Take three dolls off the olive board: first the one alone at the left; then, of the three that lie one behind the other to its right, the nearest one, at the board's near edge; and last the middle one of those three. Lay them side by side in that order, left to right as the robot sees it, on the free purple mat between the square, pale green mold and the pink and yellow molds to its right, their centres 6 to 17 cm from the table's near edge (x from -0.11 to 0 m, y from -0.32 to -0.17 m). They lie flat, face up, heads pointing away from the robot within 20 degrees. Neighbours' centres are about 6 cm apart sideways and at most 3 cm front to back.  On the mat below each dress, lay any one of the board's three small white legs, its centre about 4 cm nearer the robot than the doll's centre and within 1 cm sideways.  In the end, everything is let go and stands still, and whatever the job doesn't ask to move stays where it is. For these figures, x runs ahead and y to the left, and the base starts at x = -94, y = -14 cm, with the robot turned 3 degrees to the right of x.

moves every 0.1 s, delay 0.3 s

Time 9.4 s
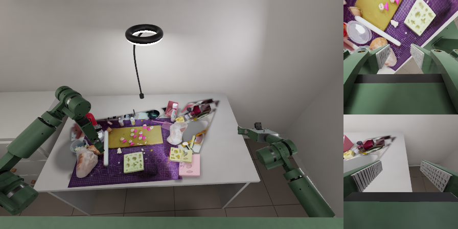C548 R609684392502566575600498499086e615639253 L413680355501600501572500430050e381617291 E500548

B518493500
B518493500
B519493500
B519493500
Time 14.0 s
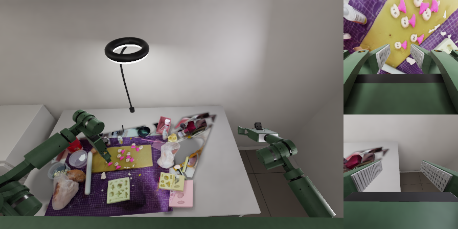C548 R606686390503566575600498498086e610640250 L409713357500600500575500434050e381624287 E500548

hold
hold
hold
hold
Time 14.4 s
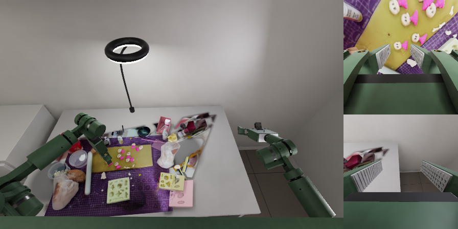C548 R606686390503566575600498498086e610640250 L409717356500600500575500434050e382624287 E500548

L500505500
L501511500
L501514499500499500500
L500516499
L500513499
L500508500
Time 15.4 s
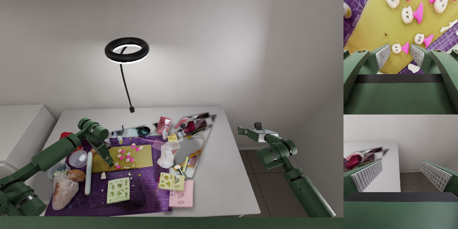C548 R606686390503566575600498498086e610640250 L409725356500600500576500435049e384625287 E500548

hold
hold
L500500499500500500506
hold
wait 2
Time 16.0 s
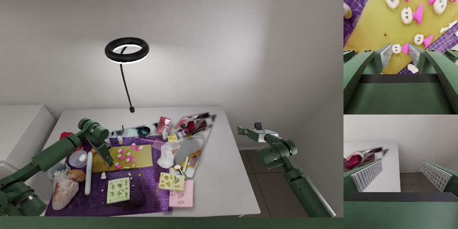C548 R606686390503566575600498498086e610640250 L410725357500600500576500435041e385625287 E500548

L500493500
L500486500
L509482490500504500500
L519479480500509500500
L529487469500514500500
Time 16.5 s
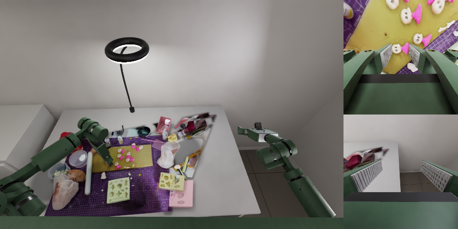C548 R606686390503566575600498498086e610640250 L410723356500600500576500435041e384625286 E500548

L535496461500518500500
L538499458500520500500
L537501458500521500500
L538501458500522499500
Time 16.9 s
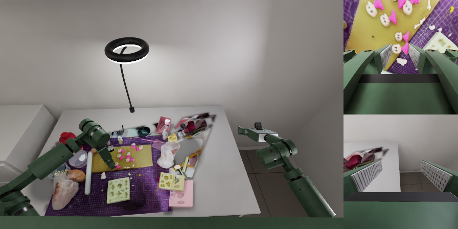C548 R606686390503566575600498498086e610640250 L417716348500600500567500426041e383628282 E500548

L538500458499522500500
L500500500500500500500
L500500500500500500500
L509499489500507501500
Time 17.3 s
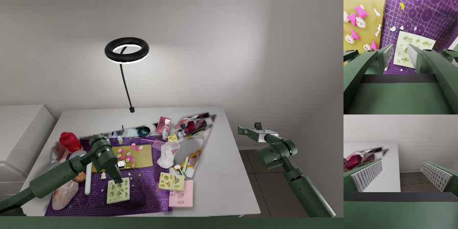C548 R606686390503566575600498498086e610640250 L435716328500600500536500407035e384634274 E500548

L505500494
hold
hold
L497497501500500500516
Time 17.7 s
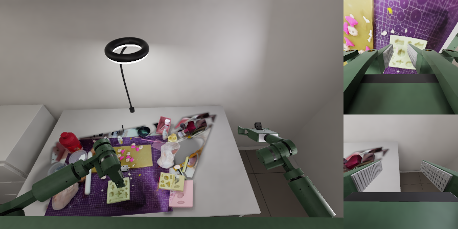C548 R606686390503566575600498498086e610640250 L437716326499600500532500405035e385635273 E500548

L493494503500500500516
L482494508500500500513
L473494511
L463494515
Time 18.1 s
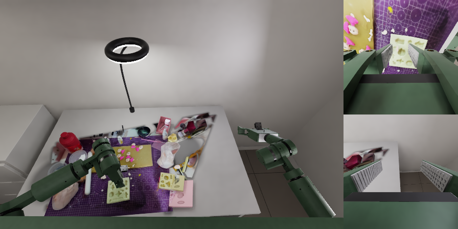C548 R606686390503566575600498498086e610640250 L436715326499600500532500405043e384634273 E500548

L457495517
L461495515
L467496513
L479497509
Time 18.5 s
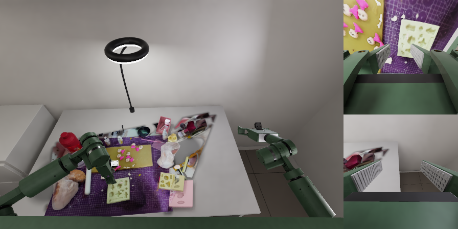C548 R606686390503566575600498498086e610640250 L423713331499600500532500405050e377632274 E500548

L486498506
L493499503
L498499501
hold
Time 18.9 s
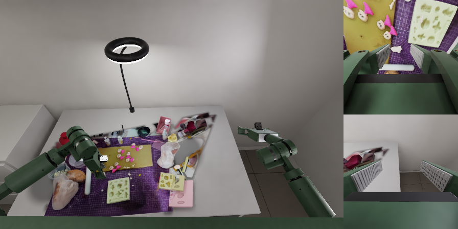C548 R606686390503566575600498498086e610640250 L412712336499600500532500405050e370629275 E500548

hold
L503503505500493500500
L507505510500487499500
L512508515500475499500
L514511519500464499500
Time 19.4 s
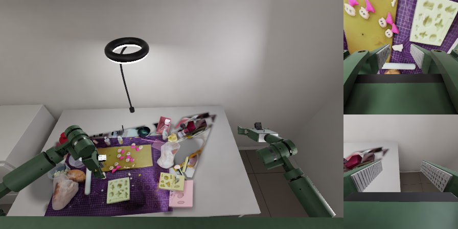C548 R606686390503566575600498498086e610640250 L410712337499600500534500406050e370629275 E500548

L513509516500473499500
L510506512500483500500
L505503506500492500500
L502500501
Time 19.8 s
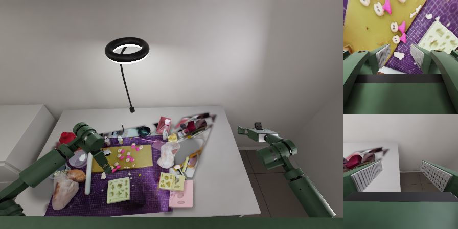C548 R606686390503566575600498498086e610640250 L415716343500600500568499427050e379631277 E500548

hold
hold
L500506501
L500512501501499500500
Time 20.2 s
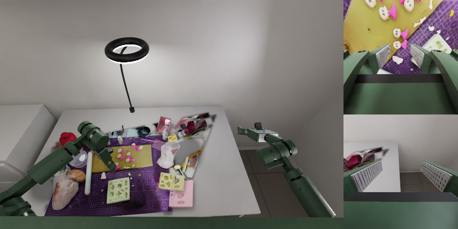C548 R606686390503566575600498498086e610640250 L417717345501600500576499435050e384631279 E500548

L500515500
L500519499500499500500
L500514499
L500508499
L500504500
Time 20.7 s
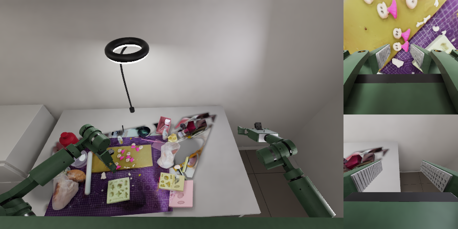C548 R606686390503566575600498498086e610640250 L417722346501600501576500436050e384631278 E500548

hold
hold
hold
L500499499
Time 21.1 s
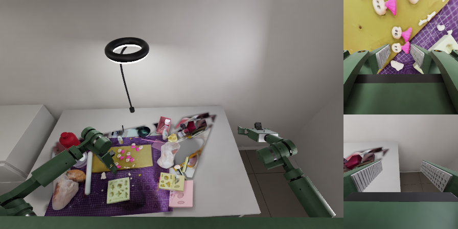C548 R606686390503566575600498498086e610640250 L417726346501600501577500436050e385631278 E500548

L500498499
L500499500500500500486
L500500500500500500486
L500500500500500500490
hold
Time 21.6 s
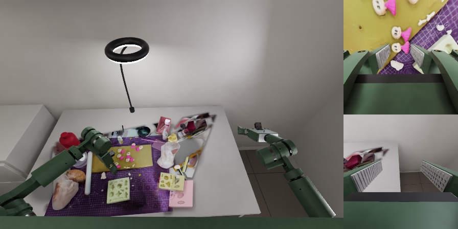C548 R606686390503566575600498498086e610640250 L417725346501600501577500436049e385631278 E500548

hold
hold
L501500499499500500507
L500500499
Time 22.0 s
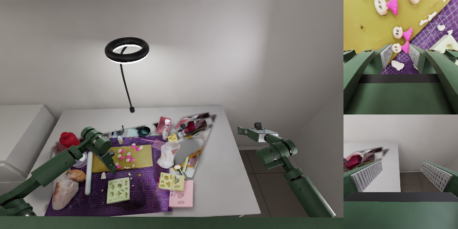C548 R606686390503566575600498498086e610640250 L417725346501600501577500436040e385631278 E500548

L500499500
hold
hold
hold
L501493499
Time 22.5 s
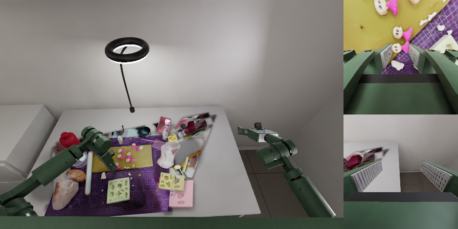C548 R606686390503566575600498498086e610640250 L417725346501600500577500436040e385631278 E500548

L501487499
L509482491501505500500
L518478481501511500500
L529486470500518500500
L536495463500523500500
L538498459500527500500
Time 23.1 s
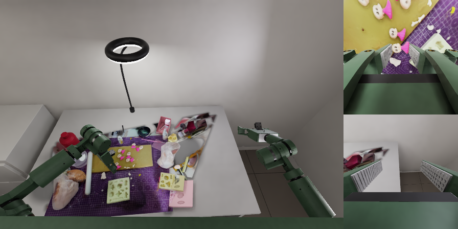C548 R606686390503566575600498498086e610640250 L420719343501600500573500431040e385632277 E500548

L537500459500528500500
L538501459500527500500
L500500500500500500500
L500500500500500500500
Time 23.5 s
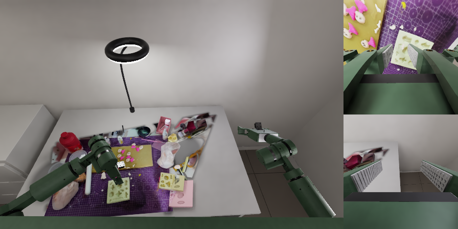C548 R606686390503566575600498498086e610640250 L435716327501600501543500410037e385635271 E500548

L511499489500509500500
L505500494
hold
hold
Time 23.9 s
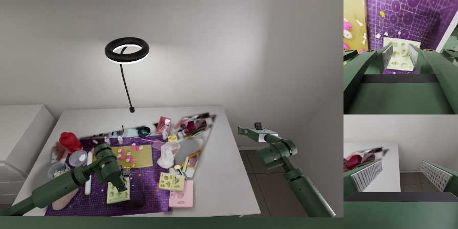C548 R606686390503566575600498498086e610640250 L441716321501600500529500404037e386636270 E500548

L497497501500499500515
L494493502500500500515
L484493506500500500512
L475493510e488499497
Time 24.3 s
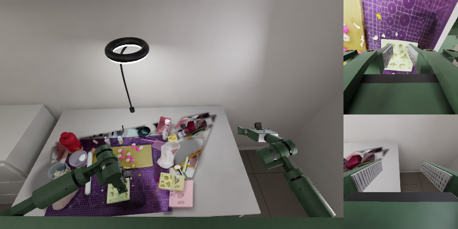C548 R606686390503566575600498498086e610640250 L441716320501600500528500404038e386636269 E500548

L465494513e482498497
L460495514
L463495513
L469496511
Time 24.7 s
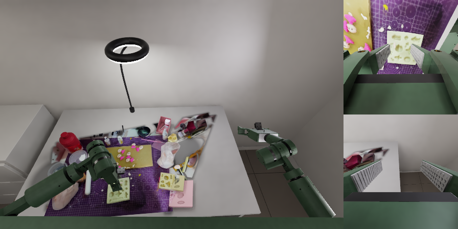C548 R606686390503566575600498498086e610640250 L433713323501600500528500404050e382636269 E500548

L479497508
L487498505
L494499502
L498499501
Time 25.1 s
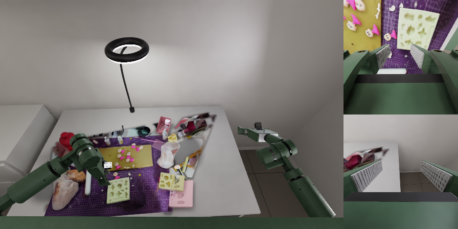C548 R606686390503566575600498498086e610640250 L419712328501600500528500404050e373633269 E500548

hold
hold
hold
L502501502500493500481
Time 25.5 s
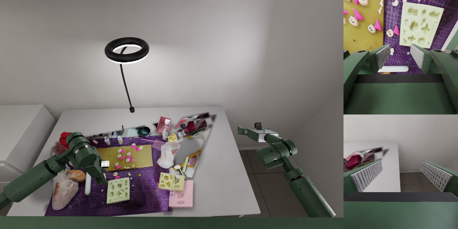C548 R606686390503566575600498498086e610640250 L416711329501600500528500404050e371633270 E500548

L503503504500485500481
L505505506500473500487
L506506507500463500500
L506506506500461500500
L506505506500461500500
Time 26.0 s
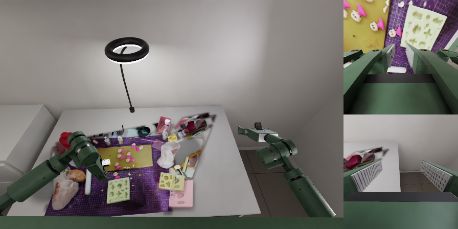C548 R606686390503566575600498498086e610640250 L417712331500600500545500411027e375634269 E500548

L506505506500460500500
L506505506500460500500
L506505506500460499500
L506505506500460499500
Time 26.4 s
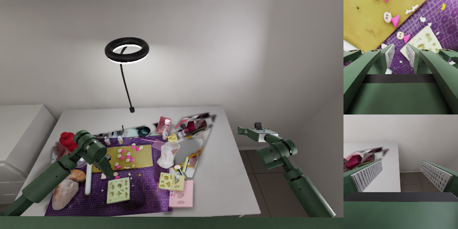C548 R606686390503566575600498498086e610640250 L419714334500600501588501453030e387637267 E500548

L507506506499461500500
L507506507500461500500
L506504506500472500500
L505504504500482499500
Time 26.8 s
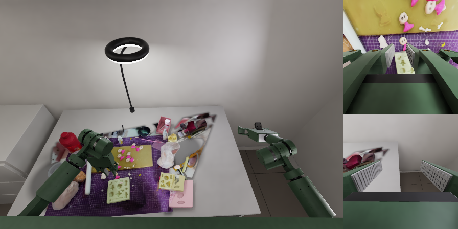C548 R606686390503566575600498498086e610640250 L421717336500600501600500507030e398638265 E500548

L502501503500491500500
hold
hold
hold
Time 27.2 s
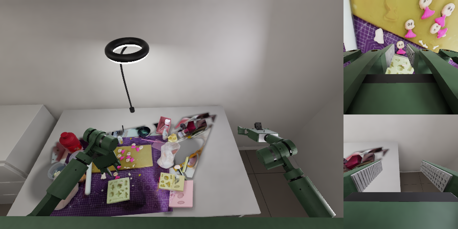C548 R606686390503566575600498498086e610640250 L423719339500600500587500550030e406637266 E500548

hold
L500506500500499500500
L501511500500498499500
L500514499
L500517499500499500500
L500513499
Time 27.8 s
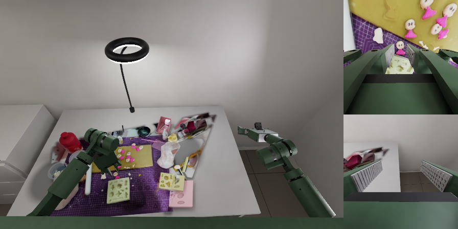C548 R606686390503566575600498498086e610640250 L423720339500600500586500551030e407637266 E500548

L500508499
L500504499
hold
hold
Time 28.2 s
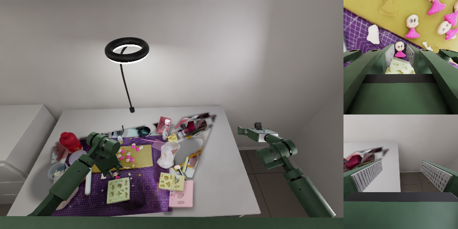C548 R606686390503566575600498498086e610640250 L424726339500600500585500553030e407637266 E500548

hold
L499500500500499500489
L499500500500499500489
L500500499500500500491
L500500499
